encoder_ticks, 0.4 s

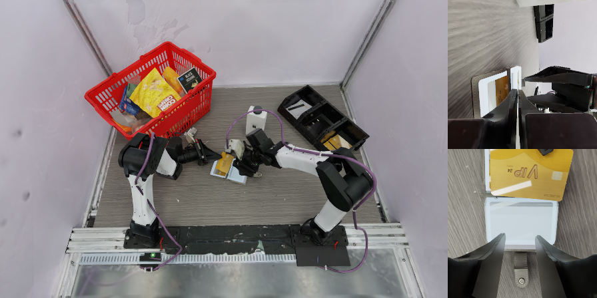R joints 38 96 52 -13 -21 -29, 265 -40 41, 18 61 -77, 96 -29 0, 40. L joints -15 120 35 66 51 -66, 324 60 43, 38 -90 -21, -6 -25 97, 0. Camera -171 10 952, 50 2 -86, -1 -100 -3
2478,3140,2642,1903,1804,1720,40,1878,3416,2448,2798,2623,1298,0

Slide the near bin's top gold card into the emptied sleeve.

2469,3147,2615,1943,1797,1711,40,1878,3416,2448,2798,2623,1298,0
